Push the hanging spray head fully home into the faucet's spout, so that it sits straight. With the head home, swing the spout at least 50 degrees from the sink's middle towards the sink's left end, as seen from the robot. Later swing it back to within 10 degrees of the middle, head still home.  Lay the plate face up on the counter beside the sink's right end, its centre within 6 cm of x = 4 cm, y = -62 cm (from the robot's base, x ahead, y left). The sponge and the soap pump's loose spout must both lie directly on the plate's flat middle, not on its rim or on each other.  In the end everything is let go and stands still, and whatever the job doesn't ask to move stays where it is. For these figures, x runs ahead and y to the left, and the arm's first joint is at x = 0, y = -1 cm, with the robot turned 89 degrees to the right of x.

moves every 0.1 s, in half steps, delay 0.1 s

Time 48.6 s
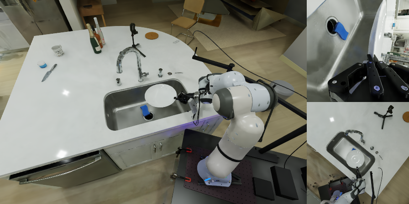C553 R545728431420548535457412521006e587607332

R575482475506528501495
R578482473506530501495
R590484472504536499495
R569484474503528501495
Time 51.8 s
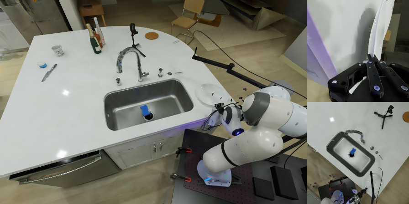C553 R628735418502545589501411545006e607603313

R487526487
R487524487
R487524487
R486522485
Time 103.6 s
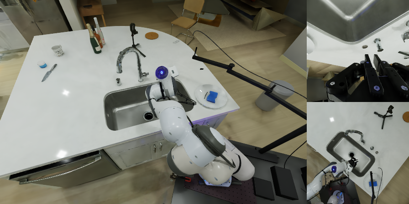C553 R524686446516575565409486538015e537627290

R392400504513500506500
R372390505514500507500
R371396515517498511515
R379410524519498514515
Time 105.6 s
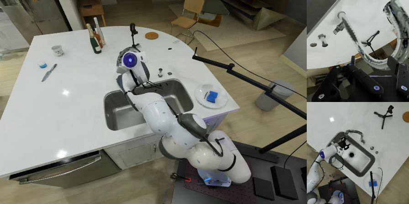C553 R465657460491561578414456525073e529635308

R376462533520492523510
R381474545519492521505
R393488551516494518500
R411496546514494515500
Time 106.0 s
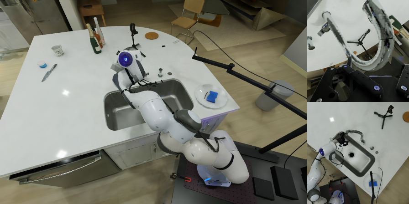C553 R454654465485557581417448521087e527638315

R426506544512494511500
R436510537511494510500
R442512528508494509500
R445510522508496509500
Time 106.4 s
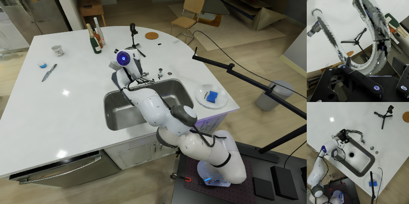C553 R450655472484554582418446519088e525644324

R448510515508496509500
R449508510505494508500
R449510507505494508500
R451512506505494508500
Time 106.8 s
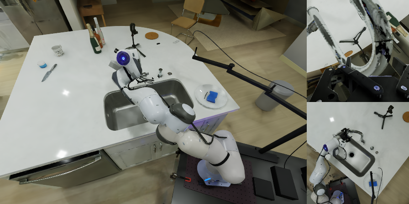C553 R448657476484553583418446518088e525646328

R452512507505496508500
R453512505504496507500
R454510499504496507500
R456510495504496507500
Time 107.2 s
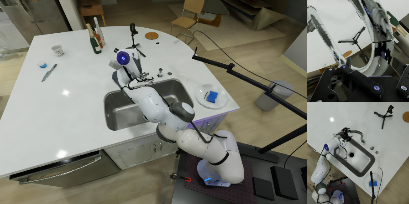C553 R447657479483552583418445518088e526648331

R458510491503496508500
R459510489503494508500
R459508489502494506500
R466506491503496505500
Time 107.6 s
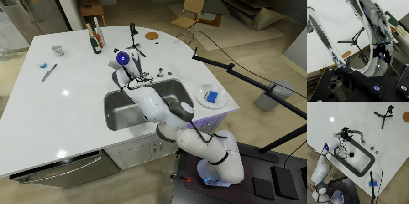C553 R446658478482552583419445518088e525649332

R476502496503498505500
R488500500
R498498504
R502498503
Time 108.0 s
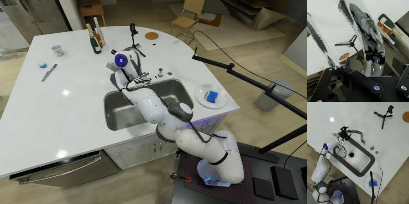C553 R442659477480551584420443516088e525650332

R504496502
hold
hold
hold
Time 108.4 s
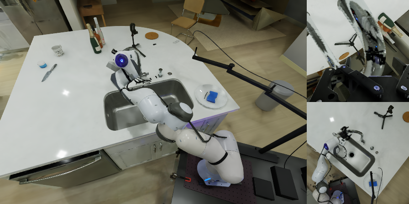C553 R442659478480551584420442516088e525651333

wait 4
R506500494498498497490
R510500489498496494490
R522500479497492488470
R536500467495486482479
R559502454491480472476
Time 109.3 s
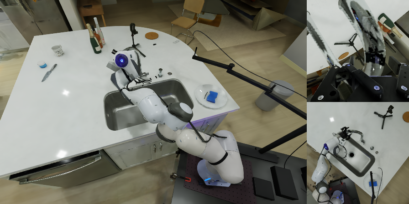C553 R443658477480551584418445513066e525648331

R575504443488474467486
R589508439485468462495
R604516439483466456500
R615522446482464454500
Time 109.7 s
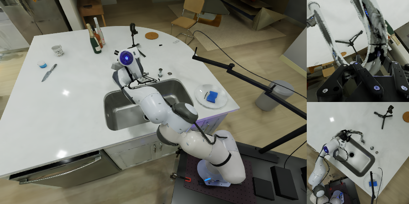C553 R449655473478555581410456505052e528641325

R622526456484462453500
R627528467484460453500
R629532475484460453500
R630534487484460453500
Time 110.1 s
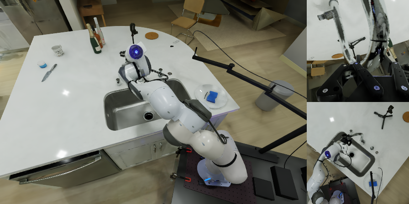C553 R460654468476562575404475490052e536628320

R629536492484460453500
R624538500485460455500
R623538508485460455500
R605536510488466463500
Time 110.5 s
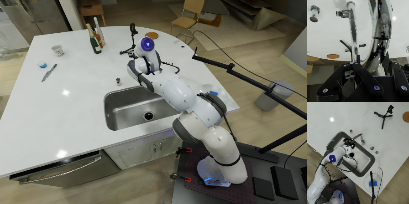C553 R473653468474569568404492472052e546619321

R589534508489474469500
R567532504490484478537
R550532500493490483537
R539532498493494486535
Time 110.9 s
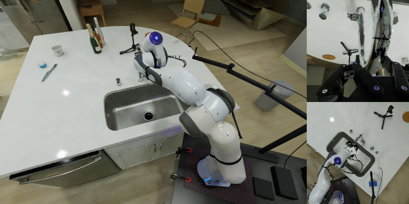C553 R482654470474573563408501461059e552616324

R530528495494496487526
R523522492493496490516
R521518491495496492507
R516512492496496493500
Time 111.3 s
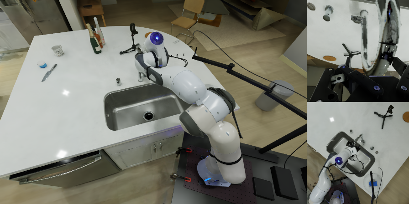C553 R484657470476575562409504460089e553616324

R512506492
R506502494
R505502497
R504502499
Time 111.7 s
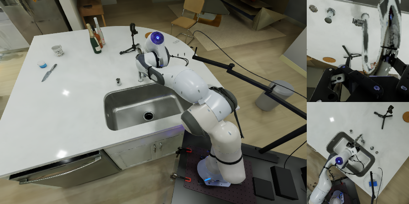C553 R485657469476576560409505458089e554615324

R504502502
R504502502
R507492493
R511484483
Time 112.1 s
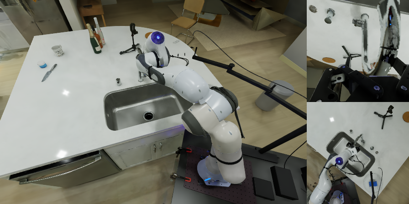C553 R486658469476576560410505458089e555614324

R520458458
R529436435
R535420415499504506500
R529418409497502509500
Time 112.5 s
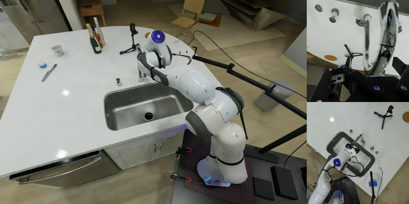C553 R489651464479576562410510458089e559611321

R517446424493502512500
R507468441492500513500
R502476456493500512500
R495474470497502509500
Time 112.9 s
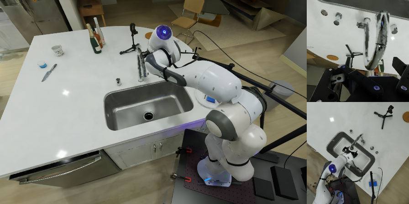C553 R494644454478577560410508457089e573605317

R489466483502504506500
R485458491504504507500
R486454497507506507500
R488452500507506507500
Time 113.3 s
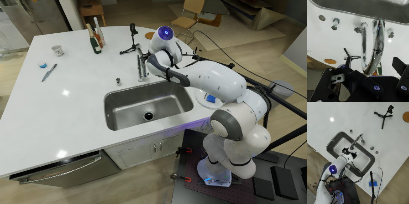C553 R495646451477579557410506456089e576604316

R491452501507506507500
R491454501507506507500
R493462500506504506500
R494476499504504502500
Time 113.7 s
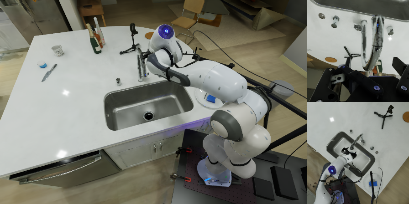C553 R494642452477577559410505457089e576604316

R497490499
hold
R501504502
R502506503
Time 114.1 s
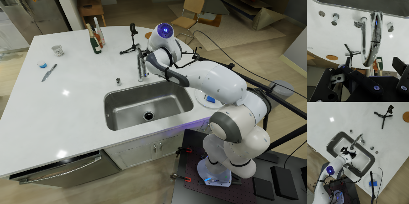C553 R493640451477576561409505459089e575604314

R502506503
R500506500
R497504499
R496504498
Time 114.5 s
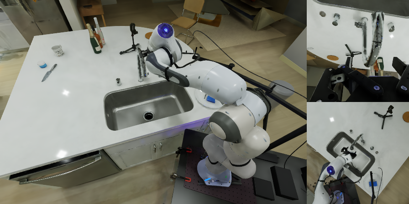C553 R494640452477576561409505459089e575604314

R497502499
R499502498
hold
hold
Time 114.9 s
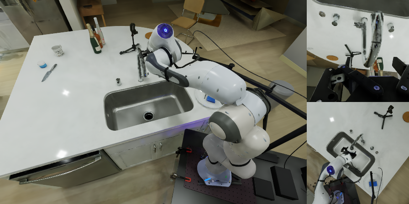C553 R493640451477576561409505459089e575604314

hold
hold
hold
hold
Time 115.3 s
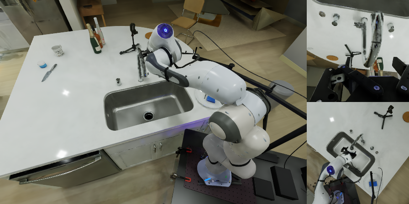C553 R493640451477576561409505459089e575604314

hold
hold
hold
hold
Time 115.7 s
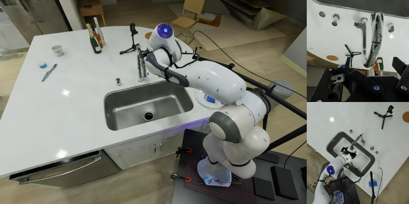C553 R493640451477576560409505459089e575604315

hold
hold
hold
hold
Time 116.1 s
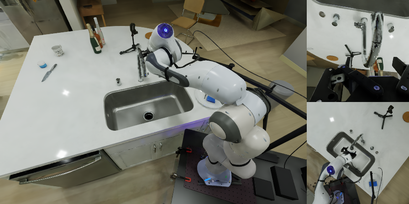C553 R493640452477576560409505459089e575604315

done
